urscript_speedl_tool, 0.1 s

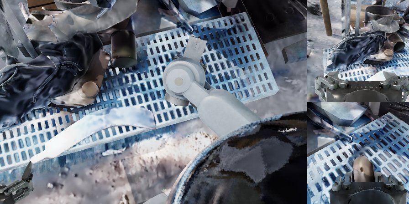R 114 972 467, 15 83 53, 94 4 -34, 49. L -322 783 133, -1 59 81, 100 -3 3, 103. Camera 1657, 0 94 33, 100 0 0

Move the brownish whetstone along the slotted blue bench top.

speedl(in_tool([0.009, -0.006, -0.002, 0.00, 0.00, 0.00]), a=5) # right
rq_move(62) # right
speedl(in_tool([0.000, 0.000, 0.000, 0.00, 0.00, 0.00]), a=5) # left
rq_move(0) # left
